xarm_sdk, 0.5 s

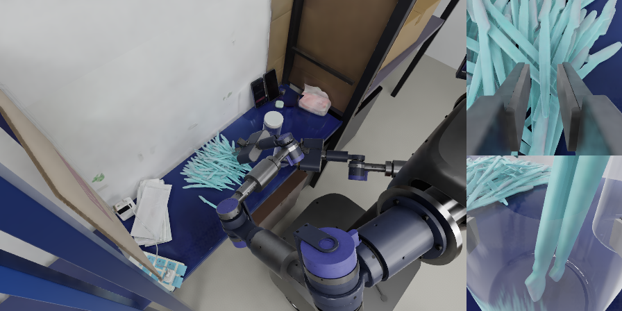R 434 -24 60, 83 48 -28, 50 -87 0, 84. L 582 130 72, 62 19 -76, 28 -96 0, 17. Camera 85 635 1160, 38 -38 -84, -70 -71 0
right.set_servo_cartesian([433.6, -24.5, 60.0, 179.3, -74.0, 30.5])
right.set_gripper_position(795)
left.set_servo_cartesian([581.9, 129.9, 72.2, -179.7, -40.4, 16.2])
left.set_gripper_position(162)

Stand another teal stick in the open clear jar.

right.set_servo_cartesian([433.4, -25.5, 58.3, 181.3, -72.6, 27.6])
right.set_gripper_position(757)
left.set_servo_cartesian([581.9, 129.7, 57.8, -180.0, -40.0, 16.8])
left.set_gripper_position(0)
